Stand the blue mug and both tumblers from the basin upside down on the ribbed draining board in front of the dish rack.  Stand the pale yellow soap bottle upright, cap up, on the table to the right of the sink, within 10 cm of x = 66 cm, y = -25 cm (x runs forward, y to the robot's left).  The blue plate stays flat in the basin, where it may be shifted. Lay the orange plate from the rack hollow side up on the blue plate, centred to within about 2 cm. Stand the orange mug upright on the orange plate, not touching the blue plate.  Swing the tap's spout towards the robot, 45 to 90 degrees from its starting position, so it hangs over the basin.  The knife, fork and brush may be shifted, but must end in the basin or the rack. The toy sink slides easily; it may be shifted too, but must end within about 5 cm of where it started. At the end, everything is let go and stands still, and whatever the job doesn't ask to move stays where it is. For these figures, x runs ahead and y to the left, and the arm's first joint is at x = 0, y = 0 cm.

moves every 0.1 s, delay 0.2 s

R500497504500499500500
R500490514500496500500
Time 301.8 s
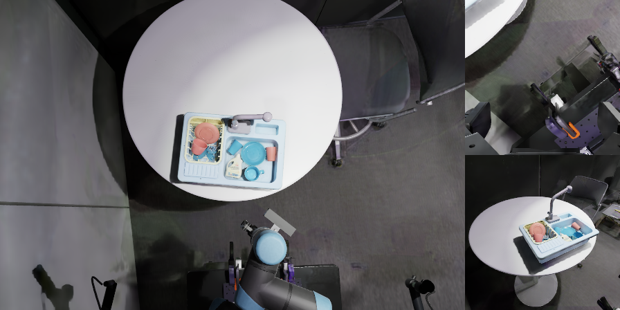C581 R520793236499600502579502439085

R500479529500492500500
R499471545500487500500
R497466559499484500500
R493466570499481499500
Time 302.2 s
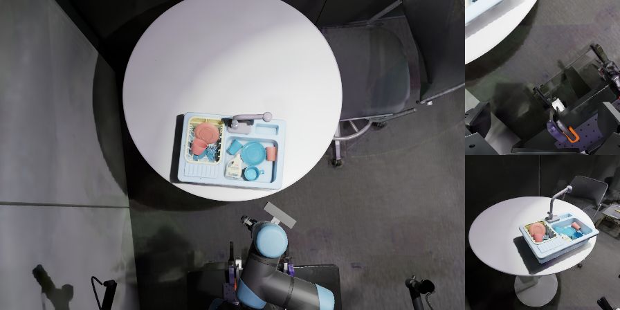C581 R520788243499600503583502444085

R488469579499479499500
R482474584500478499500
R476481586499478500500
R472489584499479500500
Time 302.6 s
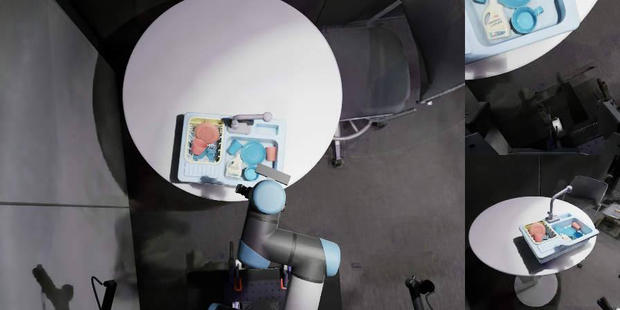C581 R517776269500600503594501466085

R469496578499480500500
R468503569499482499500
R469507556499484499500
R475508542499488499500
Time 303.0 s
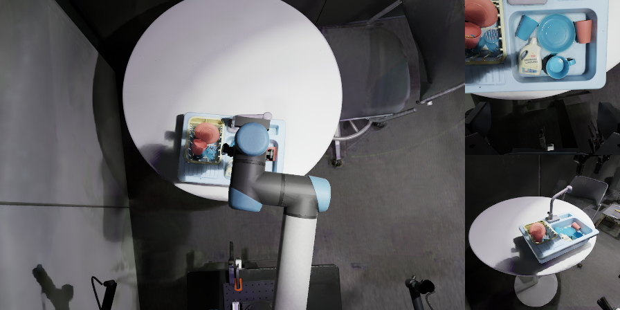C581 R506771299500600503600501491085

R484507525499492500500
R493505511499497500500
R498504502
R499502499
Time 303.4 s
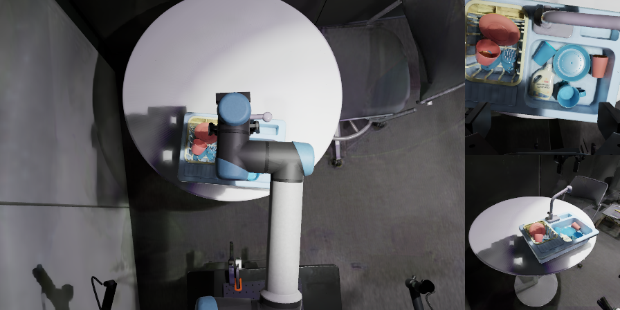C581 R498773313500600502600500505085

R499502499
R500502499
R500502499
R500502499
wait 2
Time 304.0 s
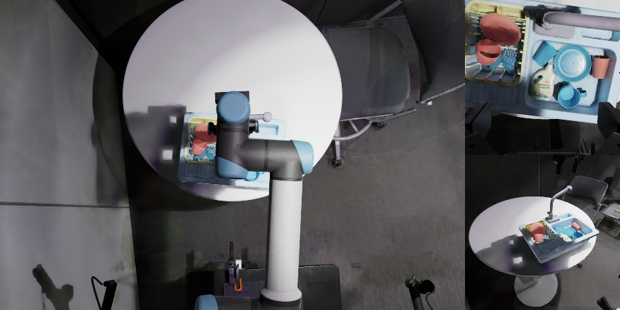C581 R498773313500600502600500506085

hold
R501504500500501500500
R503512501500505500500
R506525502499511500500
R509537502499518499500
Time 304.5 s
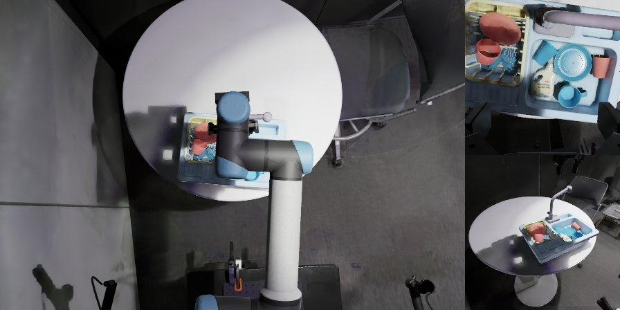C581 R498774313500600501600500505085

R512548501499523499500
R514558499499527499500
R516564495498529499500
R516567490498531498500
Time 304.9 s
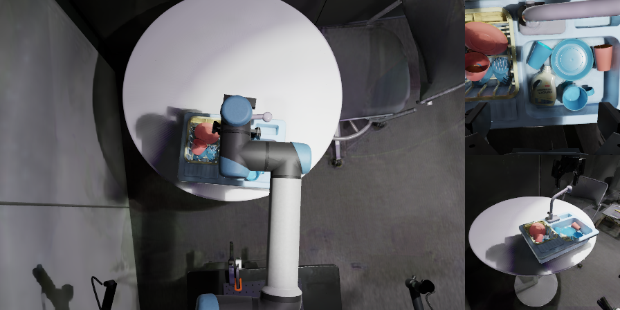C581 R501789314501600500598499482085

R516569485498532497500
R515569481499532497500
R514565478499531498500
R512559476499529498500
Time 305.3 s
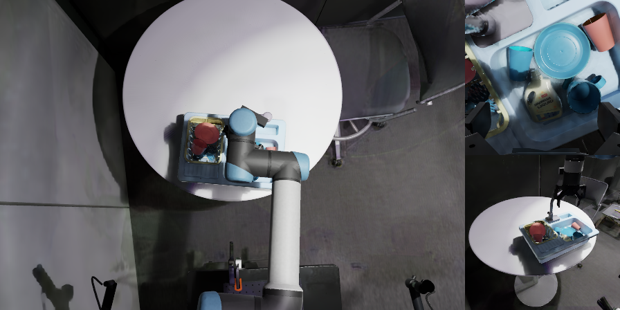C581 R507814310503600496584495446085

R510551475499526498500
R508542477499521497500
R507531482500516498500
R505518489500510499500
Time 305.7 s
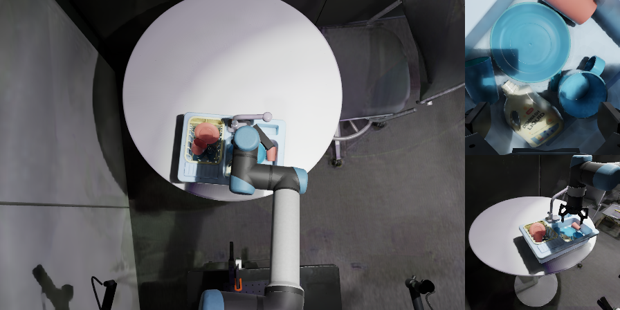C581 R511835301504600493560492420085

R503508495500505500500
hold
hold
hold
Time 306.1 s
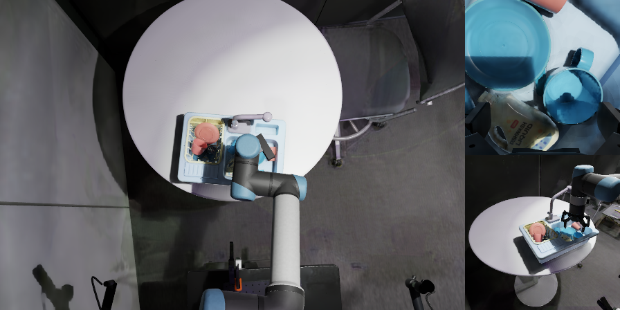C581 R512842297505600492550491414085

hold
R500502500500500500460
R501505500500500500460
R501508500500500500460
R501508500500501500460
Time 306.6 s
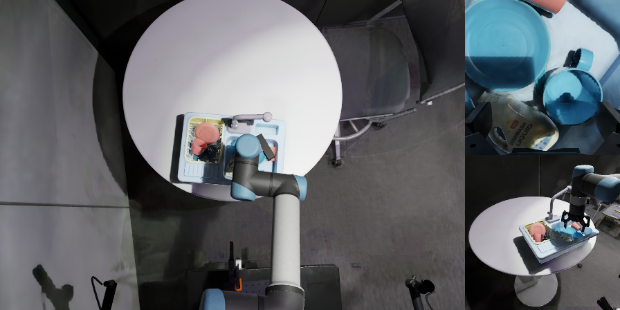C581 R512842297505600492550491414075

R500508499500500500467
R501507499499500500478
R501507499499500500493
R501506500
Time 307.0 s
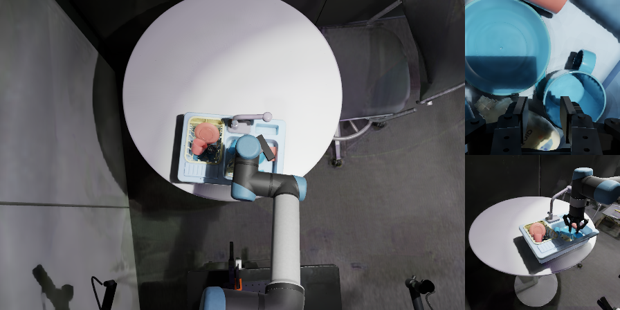C581 R512845297505600492549491413023

R500505500
R500505500
R500504500
R500504500
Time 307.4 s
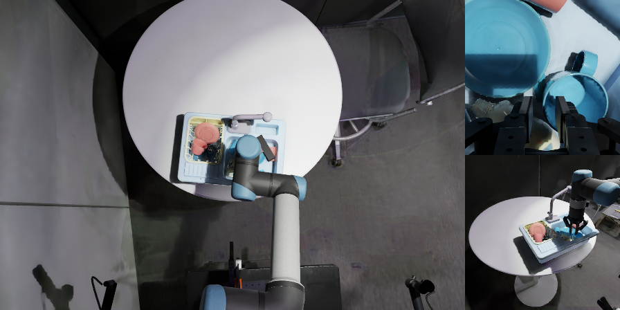C581 R513847297505600492549491413020

R500504500
R500505499
R500504499
R500504499
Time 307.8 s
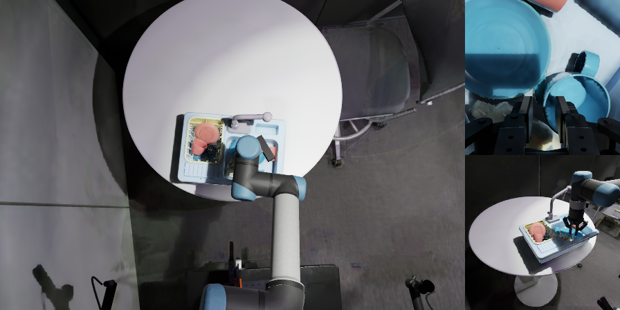C581 R513848297505600492549491413020

R501504500
R501505500
R500504500
R500504500
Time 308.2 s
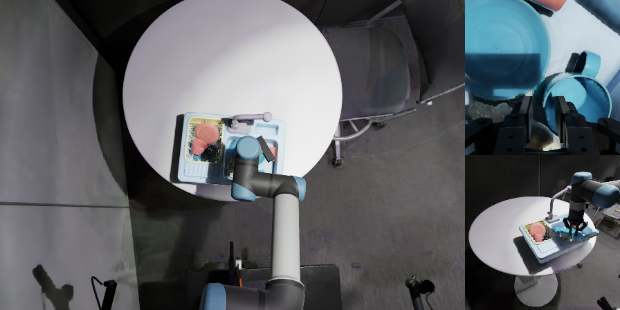C581 R513849297504600492549491413020

R500504500
R500505499
R500503499
R500502500
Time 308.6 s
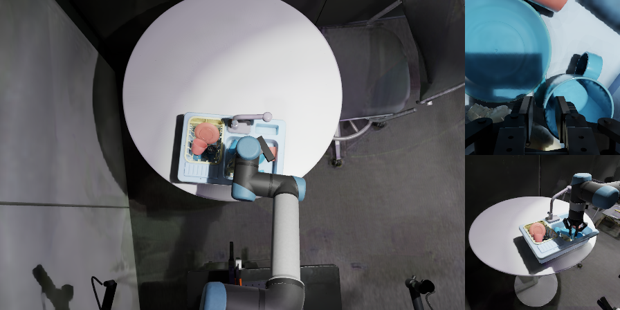C581 R513850297504600492549491413020

hold
hold
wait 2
R500500500500500500480
R500500500500500500480
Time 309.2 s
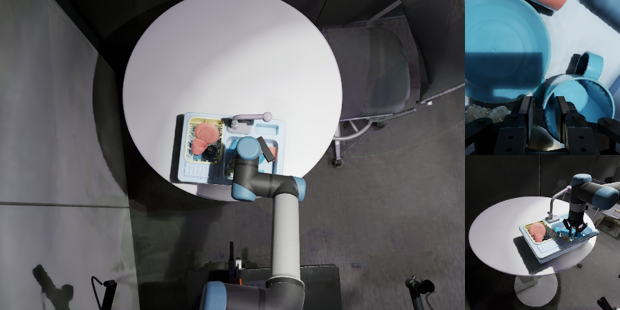C581 R513850297504600492549490413020

R500500500500500500481
R500500500500500500495
R500500500500500500495
R500500500500500500495
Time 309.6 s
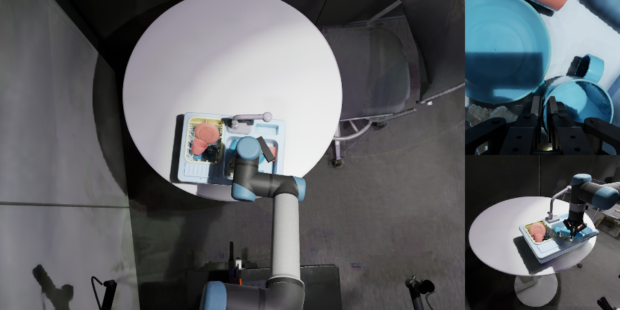C581 R513850297505600492549490413005

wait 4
R500495500
R500489500
R500484500
R500482500
R500481501
R500481501
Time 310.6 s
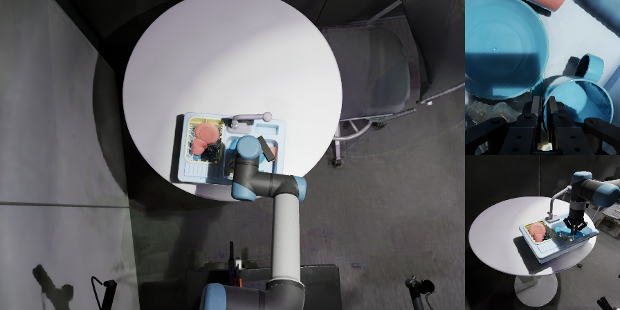C581 R513847296504599491549490413005

R500481501
R500480500
R500480500
R500480501
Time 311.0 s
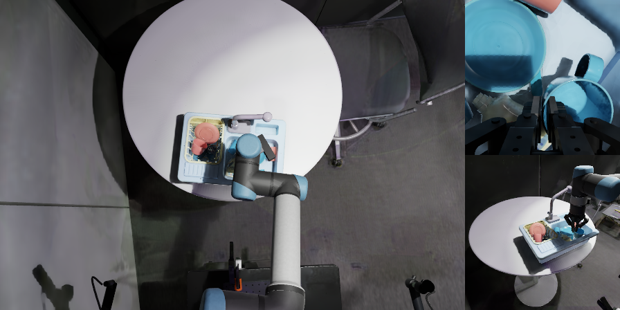C581 R513842296504599491549490413005

R500481501
R500480501
R500480500
R500480500
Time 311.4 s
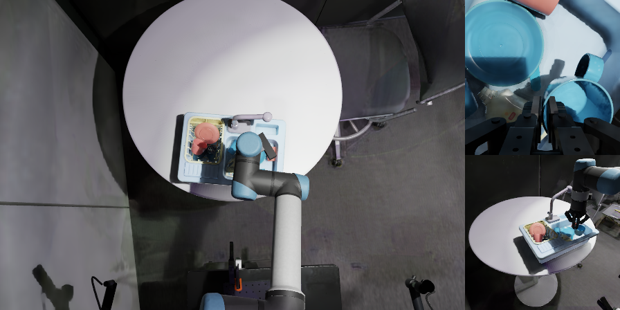C581 R513836296504599491549490413005

R500486500
R500491500
R500496500
R500496501
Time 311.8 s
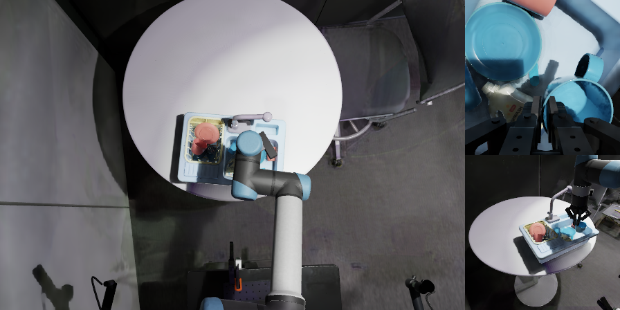C581 R513831296504599491549490413005

R500496501
R500496500
R500498500
hold
hold
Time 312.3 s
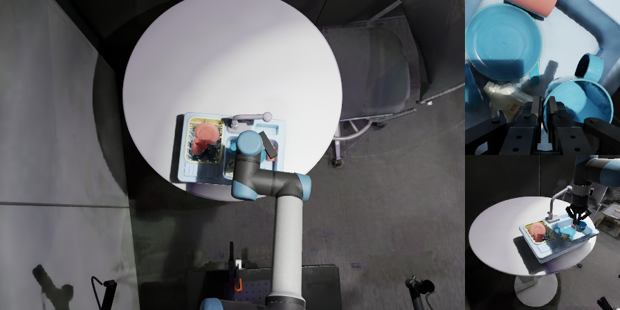C581 R513830297505600491549490413005

hold
R492500501500496500495
R469500503500485500495
R438500506500470500495
R410501505500458500495
